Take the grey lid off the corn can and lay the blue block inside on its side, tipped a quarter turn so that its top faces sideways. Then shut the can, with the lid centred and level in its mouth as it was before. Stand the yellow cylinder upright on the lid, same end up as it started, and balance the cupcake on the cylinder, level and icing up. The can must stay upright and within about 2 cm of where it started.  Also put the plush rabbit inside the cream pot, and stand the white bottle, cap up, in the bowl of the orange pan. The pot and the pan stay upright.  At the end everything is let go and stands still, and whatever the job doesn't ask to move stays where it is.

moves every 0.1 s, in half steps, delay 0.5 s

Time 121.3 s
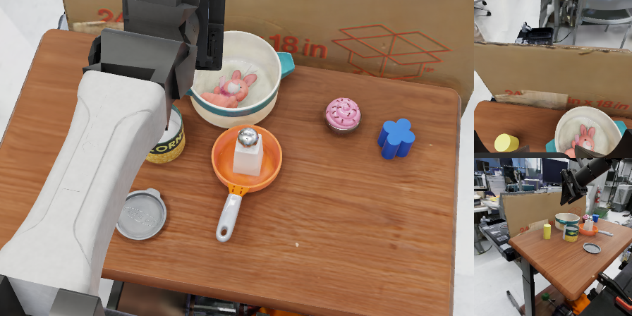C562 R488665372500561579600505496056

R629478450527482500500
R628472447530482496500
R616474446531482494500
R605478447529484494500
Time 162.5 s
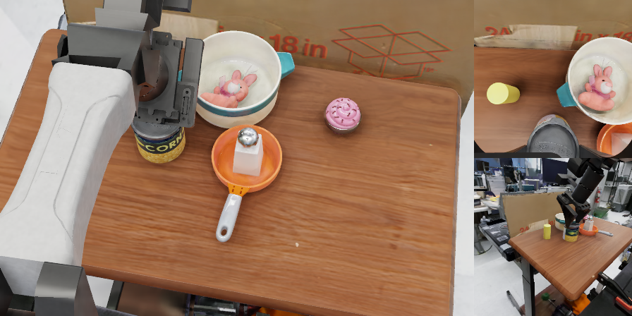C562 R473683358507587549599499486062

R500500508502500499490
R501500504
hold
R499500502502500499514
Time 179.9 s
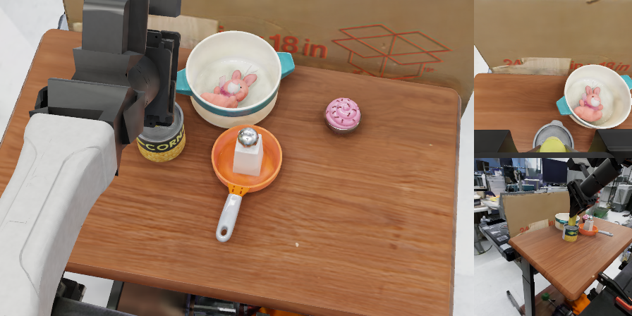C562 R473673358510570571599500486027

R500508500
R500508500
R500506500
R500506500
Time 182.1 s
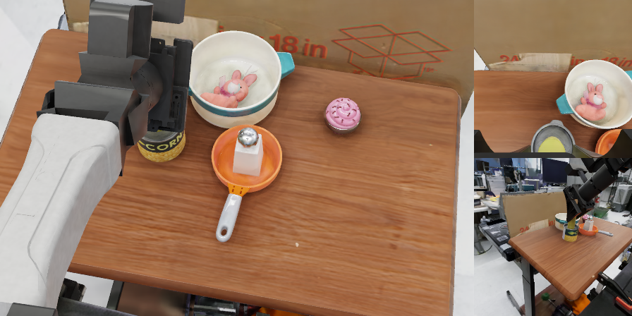C562 R473677359510571569599500485052

R500478500504500499521
R500456500509500498521
R501430498513500498510
R499402496518500497500
R503370488522502496500
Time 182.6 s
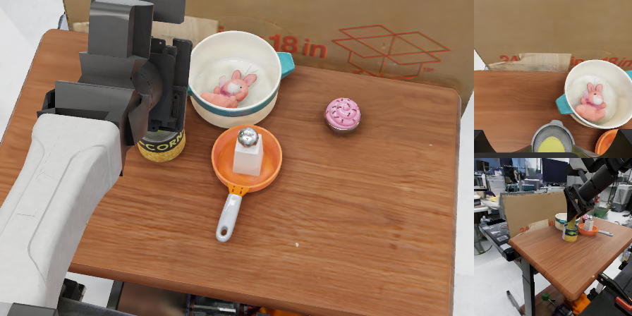C562 R473677359510571569599500485050

R507350483524502497500
R534362483520508497500
R559384484513512498500
R599436489504520499500
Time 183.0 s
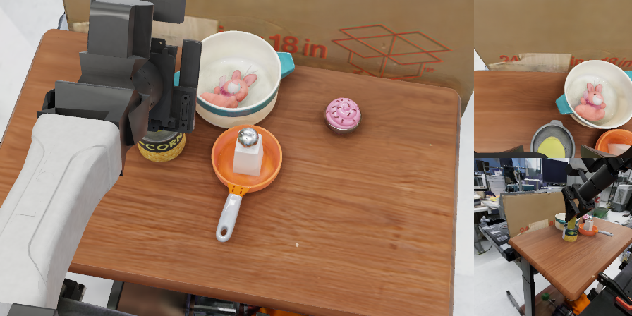C562 R473675359510571570599500485069

R624480490496524499500
R639522494491526502500
R644560498487528502500
R636582491486526506500
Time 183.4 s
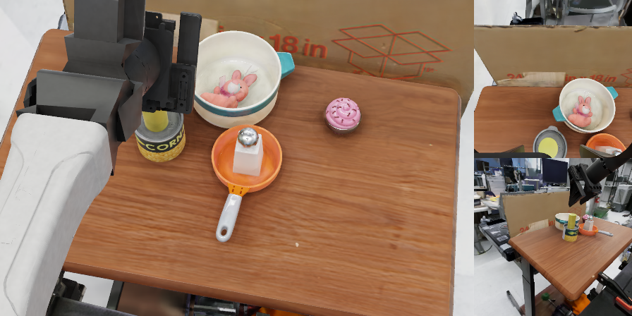C562 R476660358513564576599500483069

R626580491488524505500
R604566493493518504500
R586554498496516501500
R558546502498510501500
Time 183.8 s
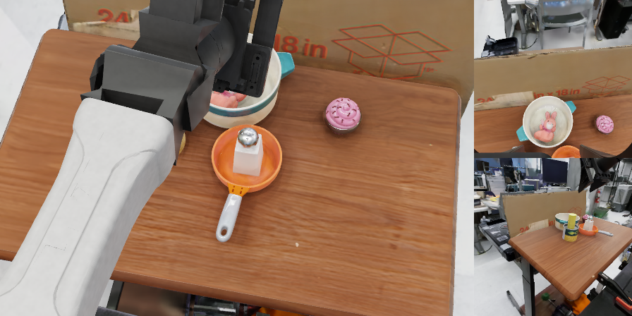C562 R501654359526561575594500467069

R538544507500506500500
R519542512
R510536515502500499500
R506536514
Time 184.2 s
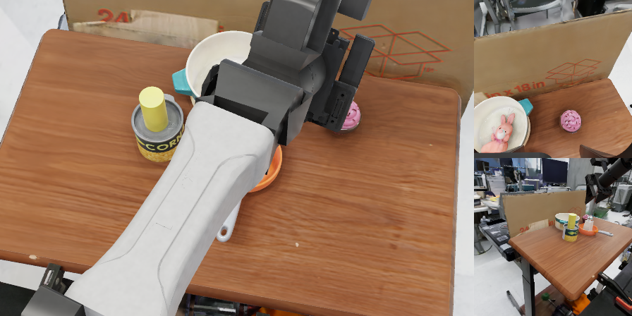C562 R520667357533566567590500456069

R503540511
R502540509
R500538506498500501500
R498530506
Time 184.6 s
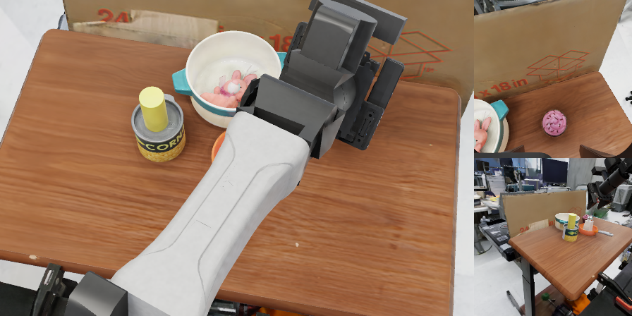C562 R528675357535567565588500452069

R499522504
R499512504
R498506506
R499506504
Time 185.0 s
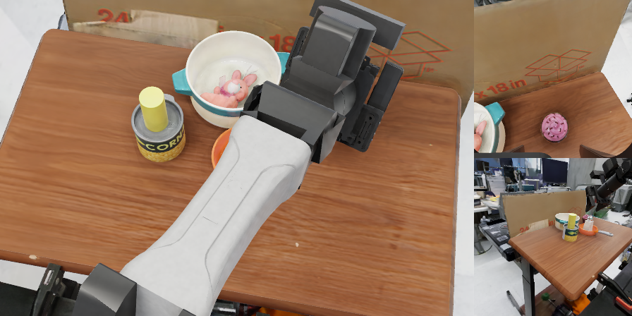C562 R528680358535567565588500452069

R497506503
R497508503
R497508503
R498508501
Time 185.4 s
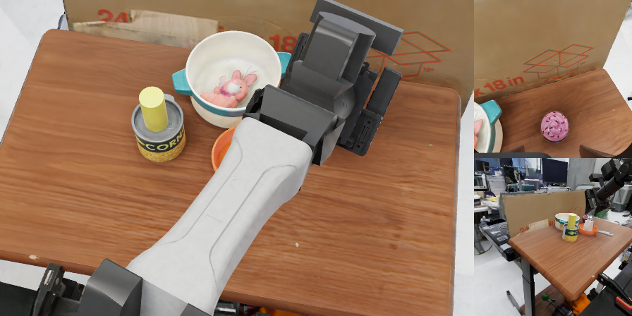C562 R528682358535568564588500452069

R496510499
R499508498
R499506498
hold
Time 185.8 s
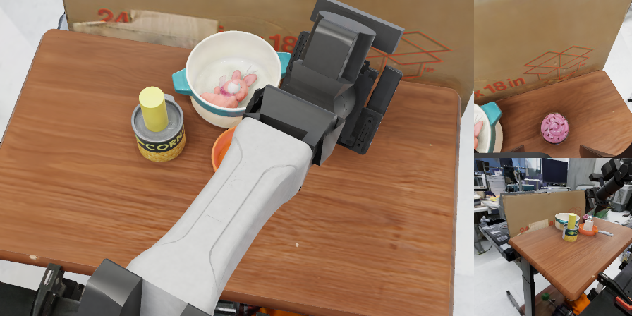C562 R529681359535567565588500452069

hold
hold
hold
R505506506502500499500
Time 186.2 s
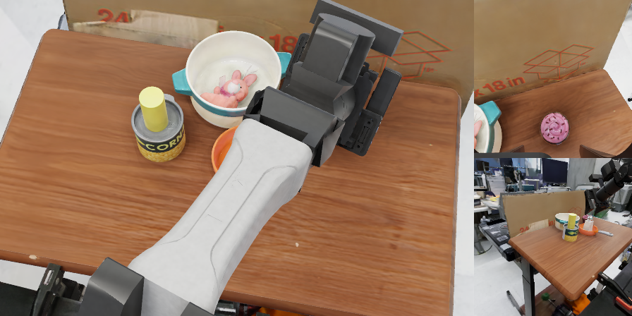C562 R528683359535568565588500452069

R509514513505500497500
R515526521507500496500
R519536526510502495500
R519538528510502495500
R519532528510502495500
R517522526510500495500
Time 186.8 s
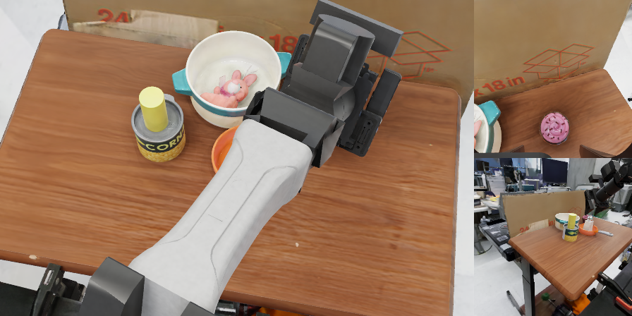C562 R529683359536567565588500452069

R516512523510500495500
R514504517507500496500
R511502513505500497500
R508498509
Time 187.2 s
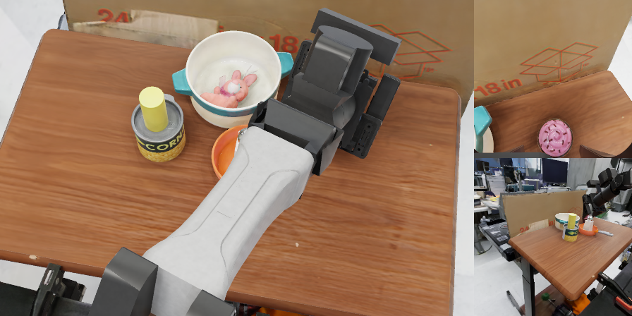C562 R531691362537565567588500452069

R508494507
R508488507
R508484509
R508486507
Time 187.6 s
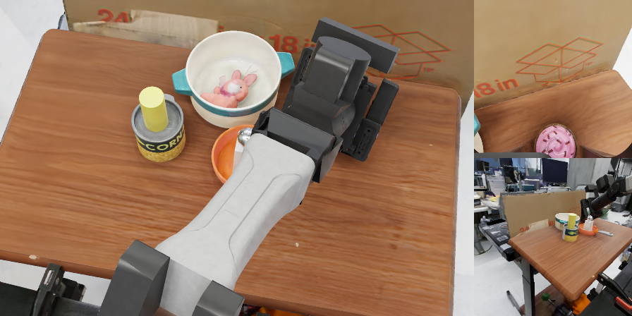C562 R532695364537563568588500452069

R508486507
R508486507
R507486506
R507488504
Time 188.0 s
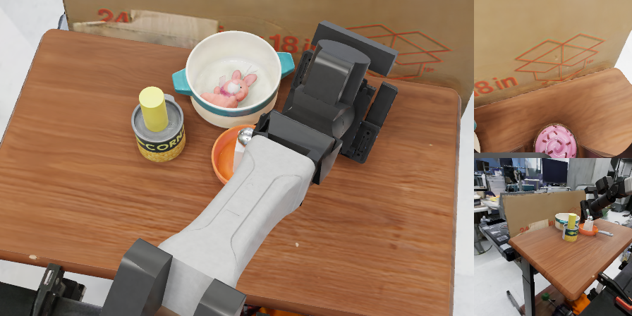C562 R532696364537563568588500452069

R505492504
R504494501
R502496501
hold
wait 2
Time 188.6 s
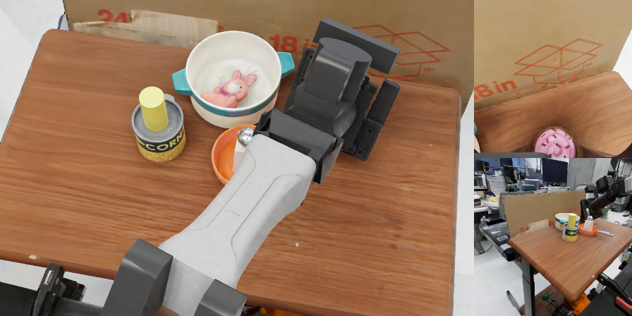C562 R532695365538562569588500452069

R498500499500500500495
R498500499500500500495
R498500499500500500489
R498500499500500500489
R498500499500500500495
R498502499500500500489
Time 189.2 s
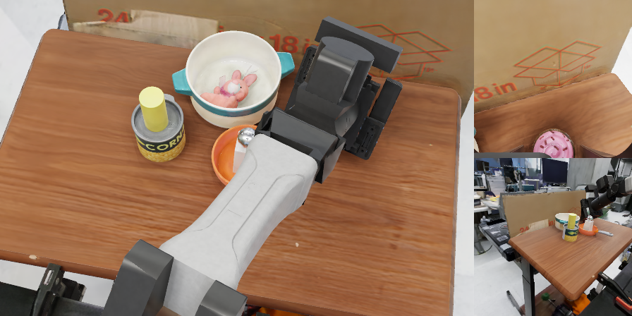C562 R533694365538562569588500452068

R498502499500500500489
R498502499500500500489
R496502499500500500489
R498502499499500502495
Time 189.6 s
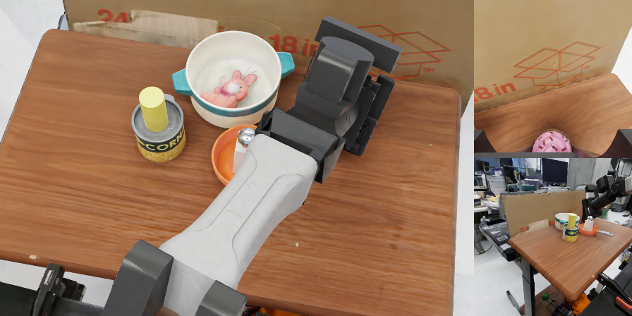C562 R533694365538562569588500452050

R499502498498500501495
R499484498500500500495
R497468497502500499505
R490440499505500497500
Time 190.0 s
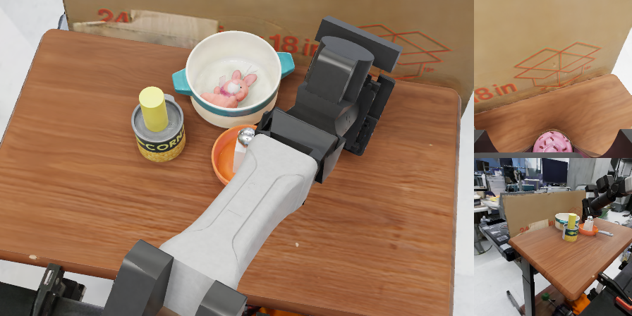C562 R533694365538561569588500452047

R484412499507498496500
R466376496507494496500
R451342498510492495500
R420324496510488495500
R395326490509484496500
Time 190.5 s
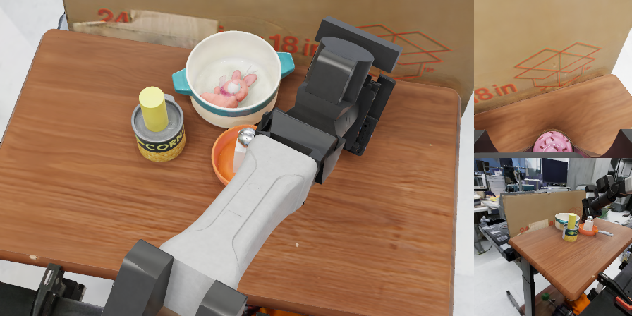C562 R533694365538561569588500452047

R374348476502480499500
R366370461498480501500
R362398445493480504500
R359414432489480503500
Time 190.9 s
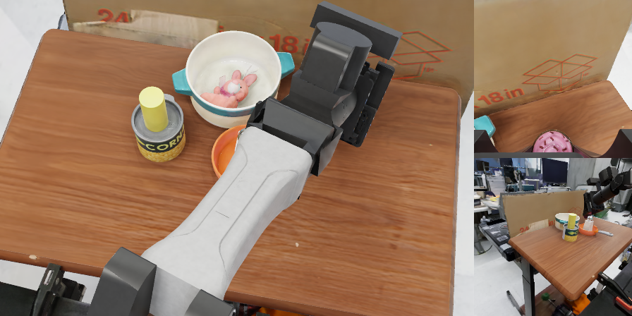C562 R529679365537558572589500454047

R360432424486478504500
R359442420486478504500
R375464422486478504500
R388482426486480504500
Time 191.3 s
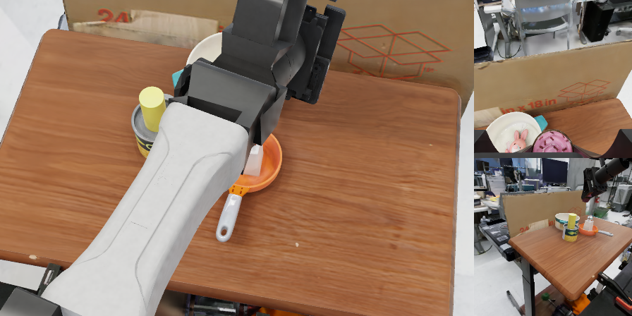C562 R508657363530555578593500464047

R419506443487486502500
R441522460489490503500
R464528479491494502500
R481528494496496501500
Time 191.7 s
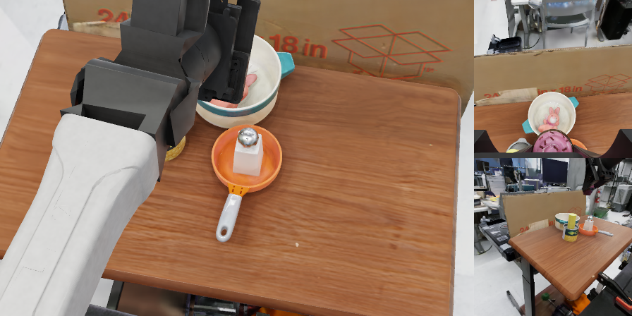C562 R489649354520559578597500474047

R490516505
R492514512
R494514515502498501500
R493514517
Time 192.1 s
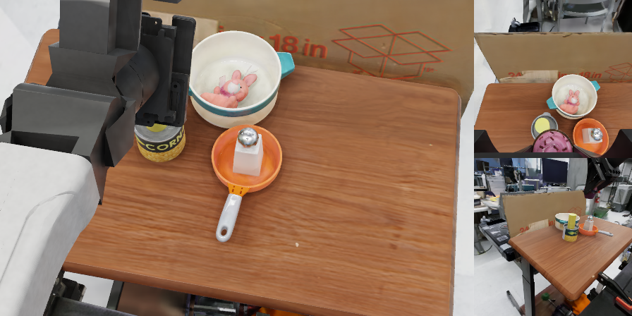C562 R475651347513565575598500483047

R494514515
R494510513
R493504508
R493500508
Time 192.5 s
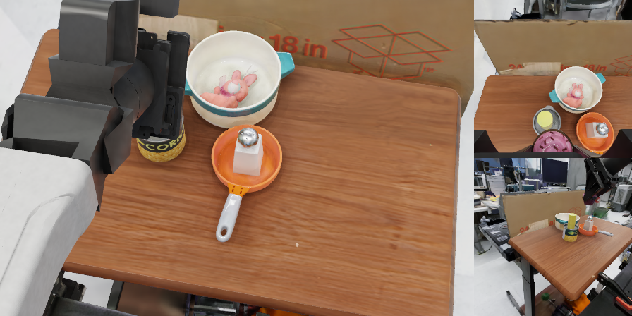C562 R474656346512567573599500483047

R492502506
R492502506
R493502504
R495502503
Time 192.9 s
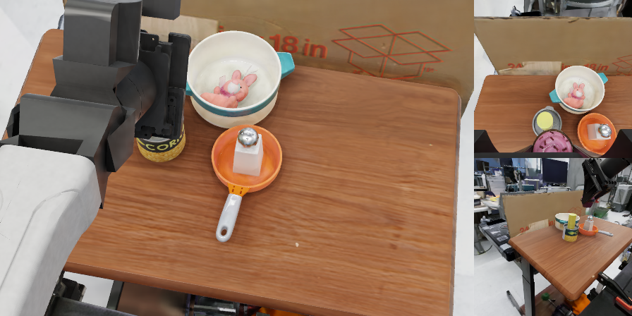C562 R474658347512567573599500484047

R497504503
R499504502
hold
hold
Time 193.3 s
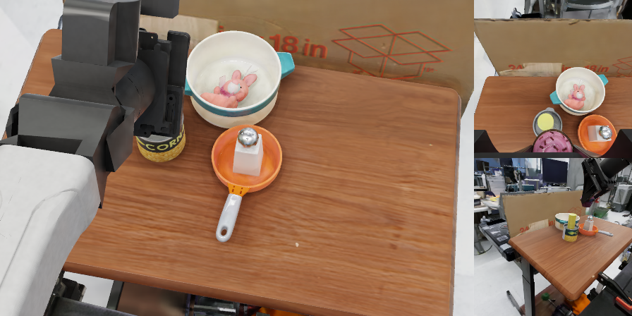C562 R474657348512566574599500484047

hold
hold
R500502508502500499500
R499506518504498499500
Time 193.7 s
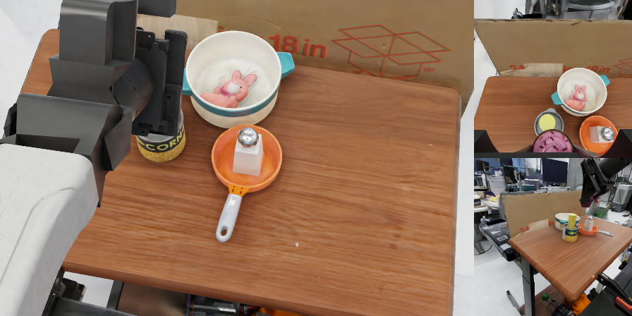C562 R473658348512566574599500484047

R497514530507498498500
R497520539509498498500
R498518541511498497500
R498512541513500498500
R500508537511500497500
R501508534509500498500
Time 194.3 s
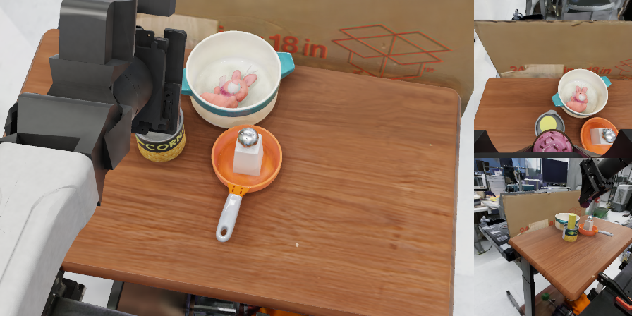C562 R473658350511566575599500484047

R503510524507500498500
R506508516
R505502510502502499500
R505504506
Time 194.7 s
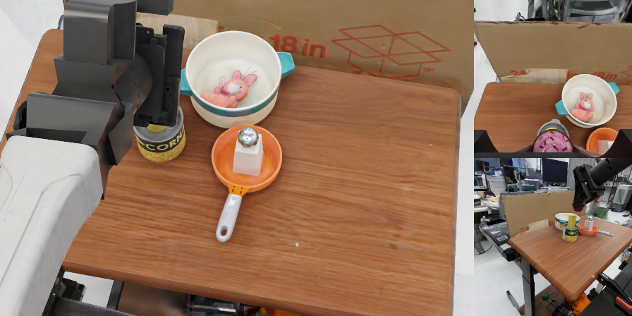C562 R472663356511562577599500486047

R505506504
R505506504
R505502504
R503500503
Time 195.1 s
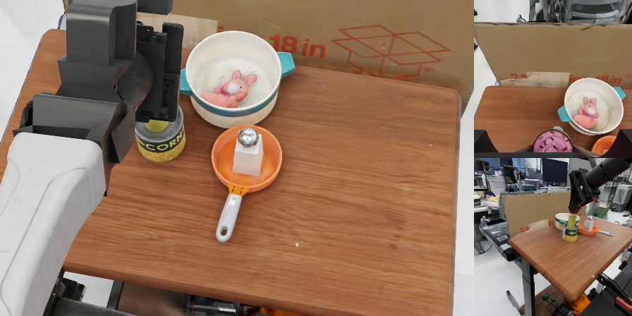C562 R472665358511561578599501486047

R504500501
R504500501
R504500501
R504502501
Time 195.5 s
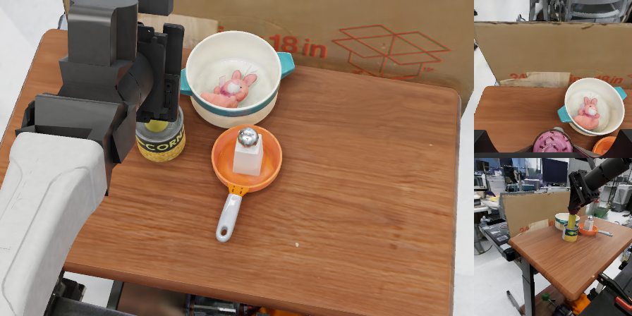C562 R472666359511561578599501486047

R504502501
hold
hold
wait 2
R500502500
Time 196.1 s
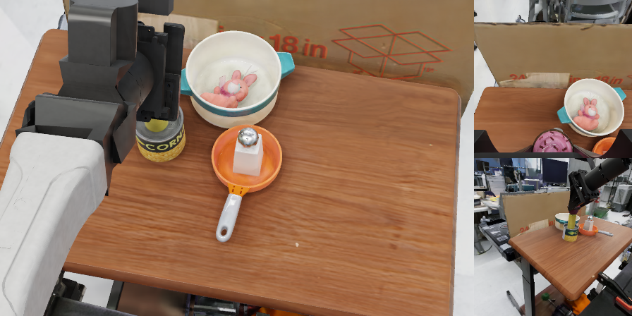C562 R472666359511561578599500486047

R500504500498500499500
R500506500
R500504500
R500502500498498501525
R500500500498498501525
R500500500498498501517
hold
R501494498
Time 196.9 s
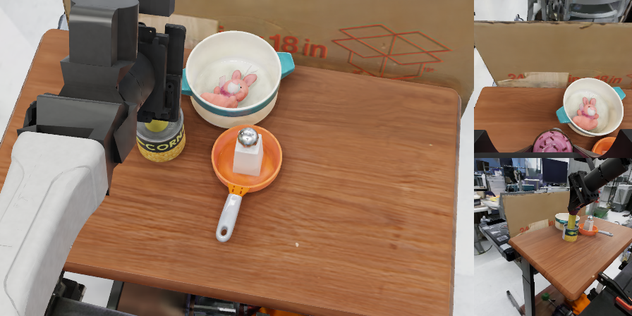C562 R473667359512561578599500485047

R501494498
R499498498
R499498498
R499478498506500500500
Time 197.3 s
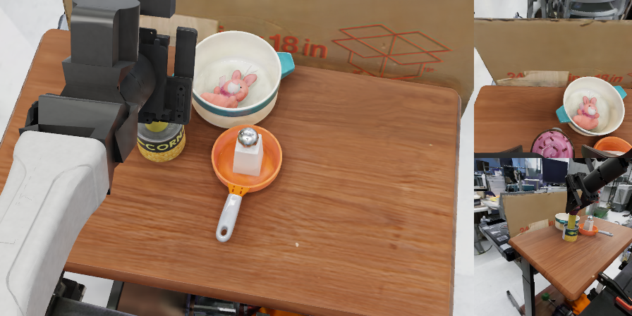C562 R473668359512562578599500485073

R501458498511500499500
R499432498518500497500
R497406495522500496500
R497386480520500497500
